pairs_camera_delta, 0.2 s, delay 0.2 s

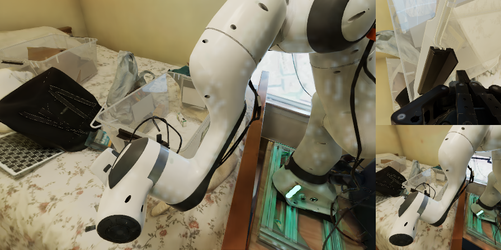R -182 83 616, -21 -25 94, 3 96 26, 0. Camera 679, 7 -78 -62

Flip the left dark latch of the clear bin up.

position x=-4 y=-31 z=-29 rotation rx=+1.1 ry=-1.6 rz=-0.6 grip=+1
